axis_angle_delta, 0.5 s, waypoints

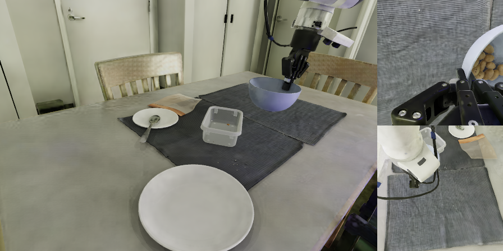R 508 -186 112, 3 18 -98, 7 98 18, 6. Camera 192 511 323, 66 -59 -47, -65 -76 5

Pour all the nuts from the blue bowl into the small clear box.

position: 0.3 -0.2 1.5; rotation: -0.62 0.56 -0.55 1.3; gripper: 0.0
